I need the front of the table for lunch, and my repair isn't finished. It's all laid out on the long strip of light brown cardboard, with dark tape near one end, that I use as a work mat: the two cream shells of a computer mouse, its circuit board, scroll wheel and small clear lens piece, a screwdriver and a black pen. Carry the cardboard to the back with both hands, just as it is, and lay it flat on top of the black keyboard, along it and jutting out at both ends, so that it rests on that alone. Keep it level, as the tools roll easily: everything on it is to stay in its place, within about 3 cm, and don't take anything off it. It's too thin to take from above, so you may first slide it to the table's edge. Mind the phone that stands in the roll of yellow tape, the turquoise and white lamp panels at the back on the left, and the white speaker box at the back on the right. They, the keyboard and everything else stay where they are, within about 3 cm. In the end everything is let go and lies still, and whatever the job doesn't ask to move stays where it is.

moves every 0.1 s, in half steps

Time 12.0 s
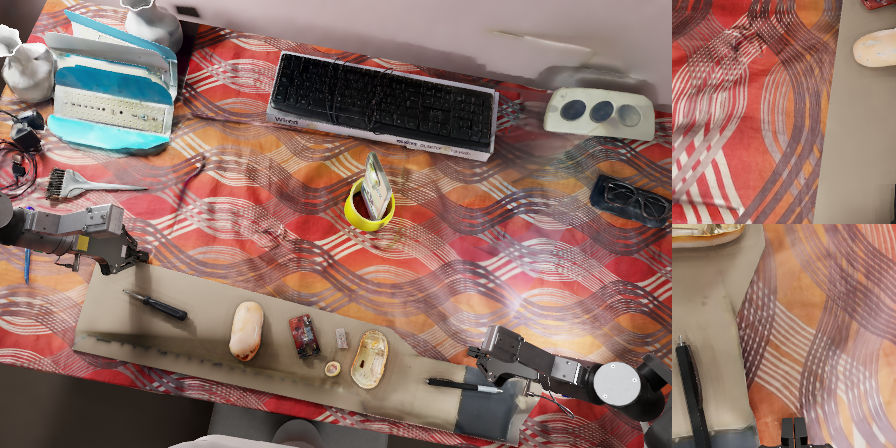C571 R574713258451584524542499591000e621604184 L427713301559581500500501400000e374616233

R497500478 L493502472
R497500476 L493502472
R495502478 L495502472
R495502478 L495502472
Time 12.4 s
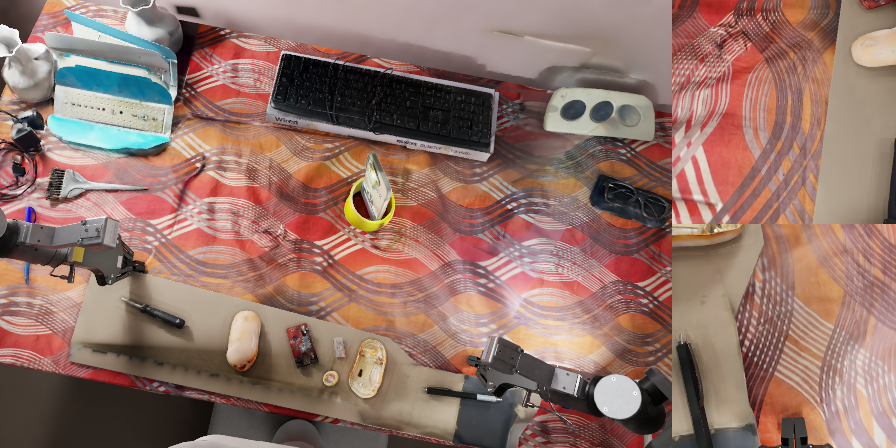C571 R574713255451584524542499591000e619607178 L426713297559581500500501400000e372612232

R497502476 L495502472
R497500476 L493502472
R497500478 L493502472
R497502478 L493502472
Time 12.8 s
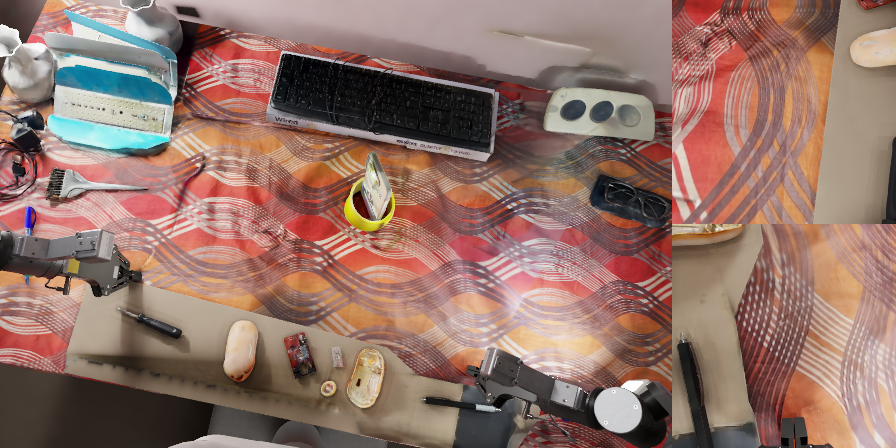C571 R573713250451584524542499591000e616609171 L425713292559581500499501400000e372606232

R497502478 L493502472
R497500478 L495502470
R497500476e481516465 L495502470
R497500478e479518465 L495502472
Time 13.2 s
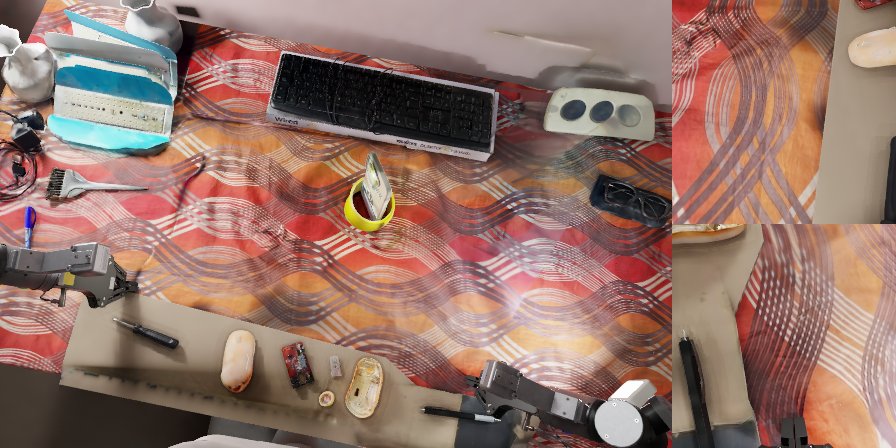C571 R572713246451584523542499591000e614610166 L424713287559581500499501400000e371601232

R498500488 L495502482
R498502490 L497502482
R499502486 L497502480
R498500488 L497502484
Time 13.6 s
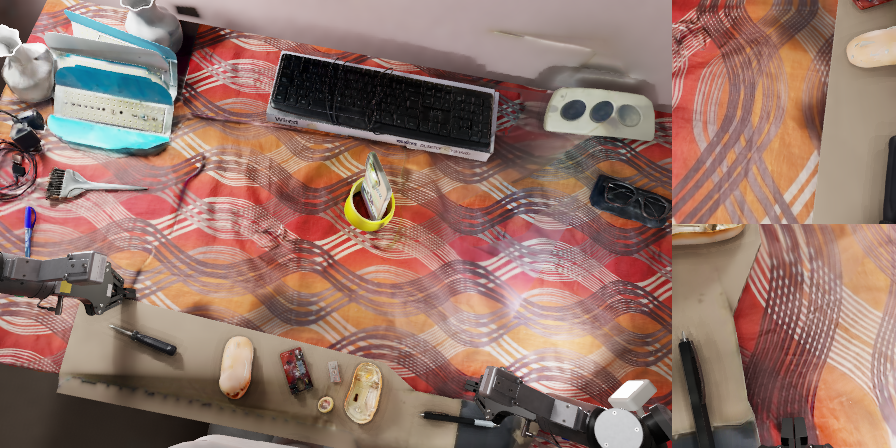C571 R572713244451584524542499591000e612612163 L423713284559581500499501400000e371599232

R500500490e485514481 L496502488
R500502492e485516481 L496502488
R500496498 L498498492
R500492500 L500494496
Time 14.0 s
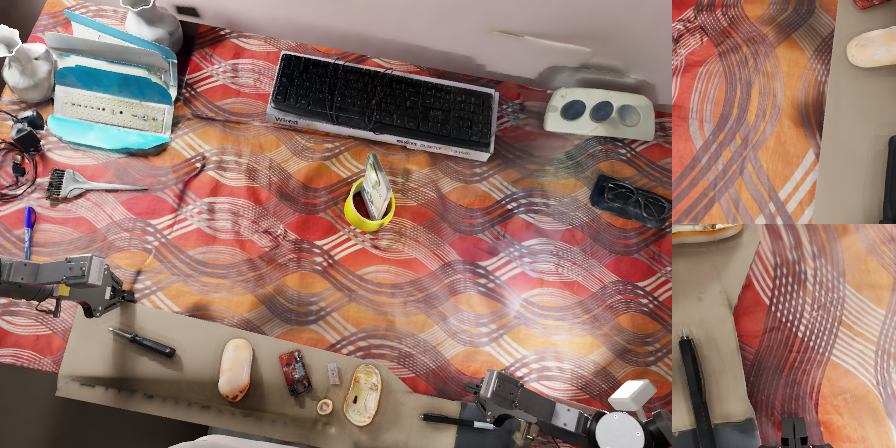C571 R572713244451584524543499590000e610613160 L423713283559581500500501400000e371597233

R500484500 L500484498
R498476500 L502474500
R500470502e481510477 L502468502
R502468502e477514473 L502466502
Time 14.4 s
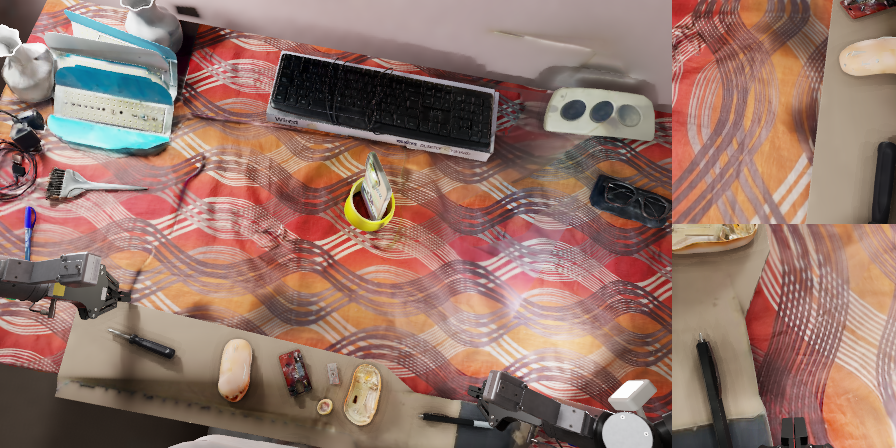C571 R572708242451584522542501591000e608614158 L423709282558581499499499400000e372593233

R504480508 L502478504
R504490508 L502488506
R502496504 L504494508
R502498504 L504494510
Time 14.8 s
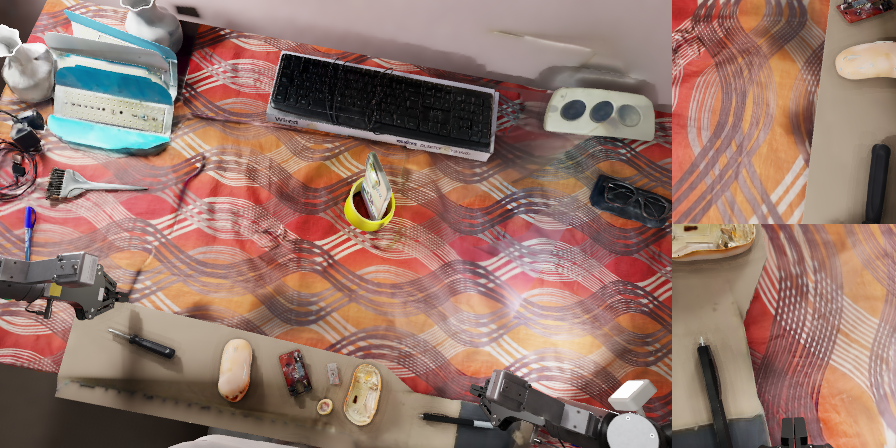C571 R572707243451584523542500591000e606615156 L422707281558581498499499400000e372590233

R502498504 L504494510
R502498504 L504494508
L502496506
L502498504
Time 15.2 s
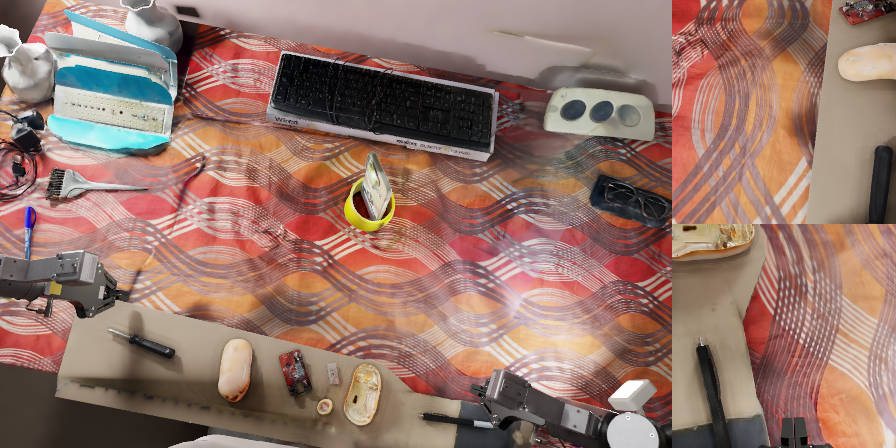C571 R572707243451584523542500591000e606615156 L423707282559581499499499400000e372590233

hold
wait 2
R502494494508502494535 L498492494510498502535
R502486488517504487535 L499486486520494505535
R497480476523508483527 L494484460526492511528
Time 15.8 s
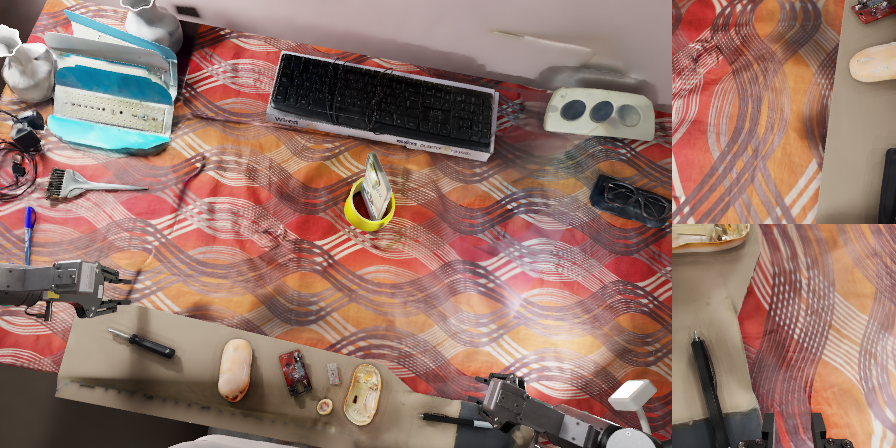C571 R573705242458585531543488589030e600614149 L423704283557582512503512401031e374583234

R495478470527510481509e384502403 L496484450529490513509
R495482466523510483500e373506413 L498486448524492511500
R495484474521512487500 L498490456522492509500
R497486476519510487500 L497490466522492507500
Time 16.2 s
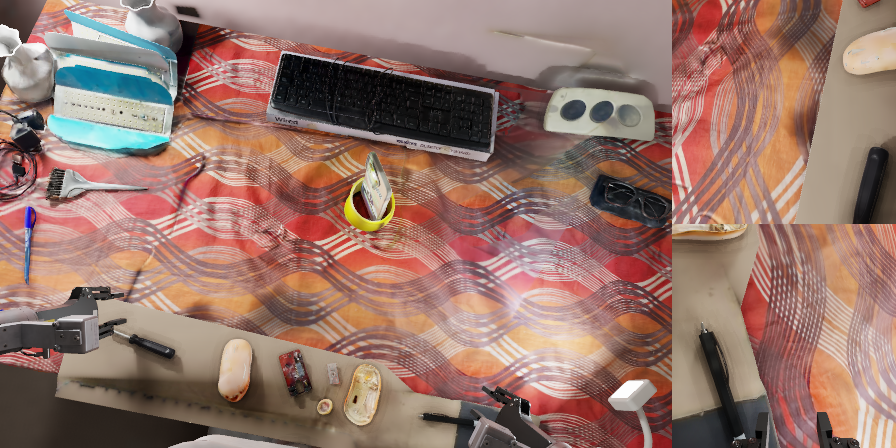C571 R573701238472583548545467583035e578613134 L422701276549581532507533406036e377572234

R495492472519508487500e386492457 L497492464520492507500
R493494470519506487500e367504464 L497494464522492509500
R497492476518510489500 L499496464522492509500
R499494476518510489500 L500498462520492507500
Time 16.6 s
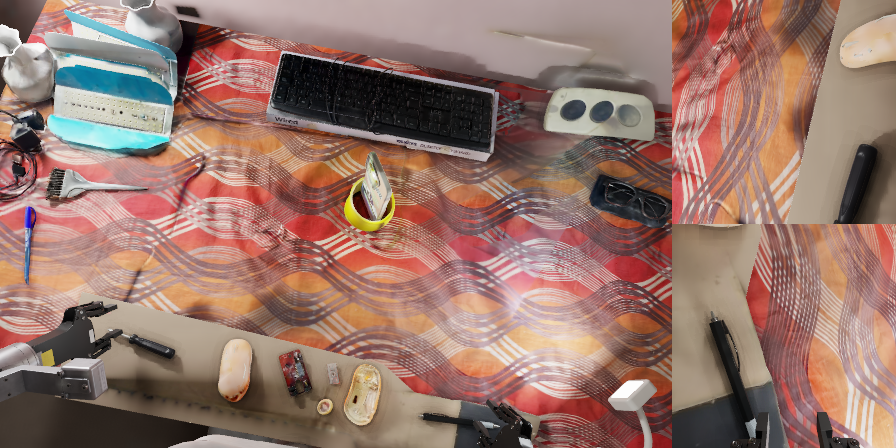C571 R574699233483578561543450575035e556612128 L422699271542576549510550414036e377572234

R497496472519510487500e378492497 L502500460520490505500
R493498472519508487500e384490503 L502502460520490507500
R499500474519510487500 L502502460520492507500
R497502470518510489500 L502502460520492507500
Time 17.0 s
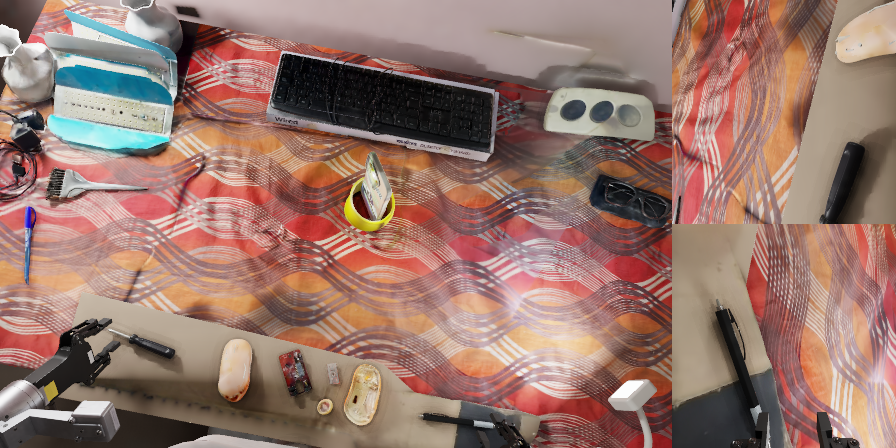C571 R574698229495569572539435565035e536609128 L421698266535568564512565425036e375579234

R497504470518510489500 L502504460520492507500
R495504470517508487500e468470505 L502506460520492505500
R495504470519508487500e488468502 L502508462520492507500
R493508468516506489500 L502508462520492507500
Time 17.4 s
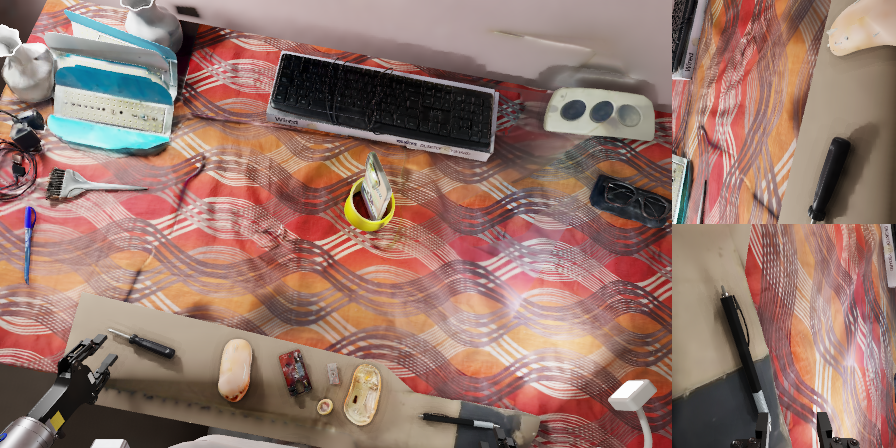C571 R574698224506558582534422553035e529605129 L421698260527558577512577438036e372591232

R495508468516508489500 L504506462520492507500
R495506472518508489500e498490500 L502506460522492507500
R495508470517508487500e514492495 L503510466514498507500
R493508480508502494500 L501508472510496504500
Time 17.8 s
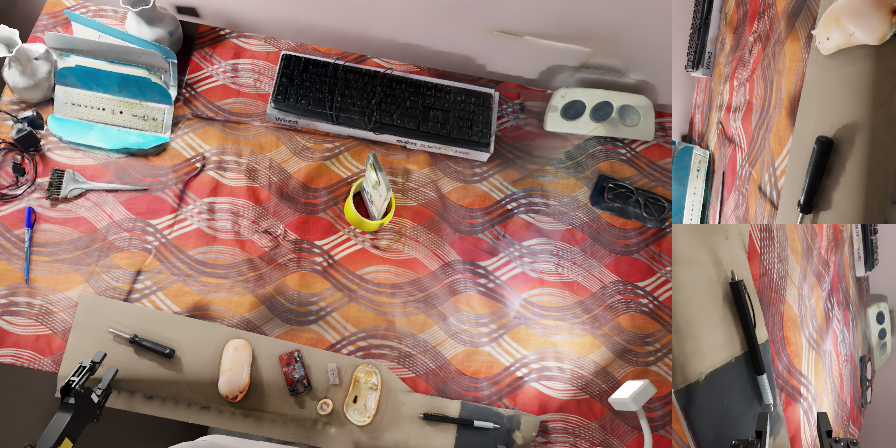C571 R574698219515546587528413541035e528604130 L421699255522549585510585448036e371604227

R493508482510504494500 L497500474520492505500
R497504478516506489500 L494498462528488507500e500536352
R495510472517508487500e524510493 L478500451534482511500e512536318
R495510474519506487500e540514490 L458502444533480519500e526528301
